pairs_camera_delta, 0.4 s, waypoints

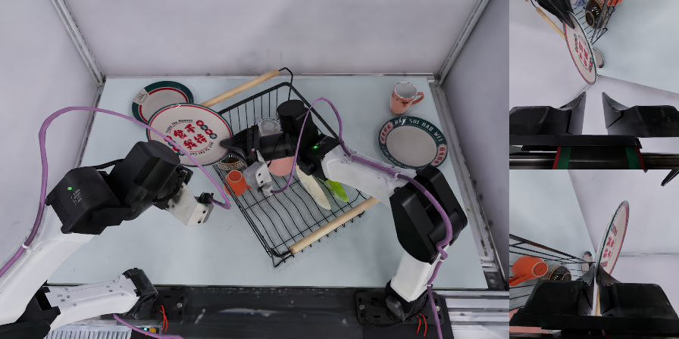R -69 -53 879, -97 18 17, -25 -69 -68, 5. L -193 -12 743, 15 -23 96, -43 86 28, 33. Camera 958, -2 -51 -86

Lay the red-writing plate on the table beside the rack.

R: position x=+1 y=-1 z=+1 rotation rx=-0.1 ry=+0.6 rz=+0.3 grip=-5 | L: position x=+15 y=-12 z=+20 rotation rx=+2.2 ry=+4.2 rz=-1.6 grip=+1
